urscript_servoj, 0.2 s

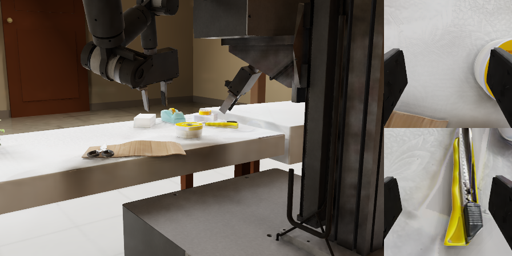R joints 137 -57 17 114 32 -70 -138, 414 -222 74, 46 31 -83, 57 -82 1, 59. L joints -122 -109 148 -90 -13 106 -64, 413 59 109, 20 -19 -96, -5 -98 19, 52. Camera -644 644 265, 81 -55 -19, -56 -83 0
servoj([2.3894, -0.9875, 0.2993, 1.9977, 0.5665, -1.2295, -2.4124]) # right
rq_move(81) # right
servoj([-2.1214, -1.9073, 2.5832, -1.5737, -0.2303, 1.8564, -1.1227]) # left
rq_move(101) # left

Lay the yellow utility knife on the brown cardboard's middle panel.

servoj([2.3825, -0.9820, 0.2998, 1.9953, 0.5596, -1.2248, -2.4092]) # right
rq_move(84) # right
servoj([-2.1667, -1.9143, 2.5872, -1.5172, -0.2660, 1.8630, -1.2157]) # left
rq_move(106) # left
